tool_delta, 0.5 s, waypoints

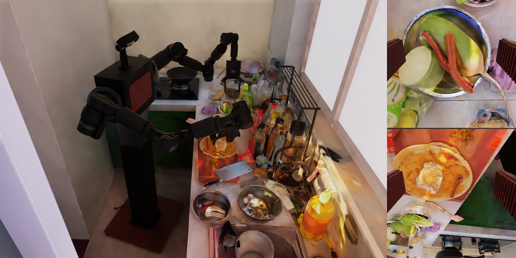R 145 887 1177, -12 87 48, -97 0 -24, 85. L 262 902 1759, -1 96 -28, -100 0 5, 86. Camera 1084, 0 56 83, 100 0 0

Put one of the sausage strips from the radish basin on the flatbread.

R499500502500500500501 L497498513501500497486
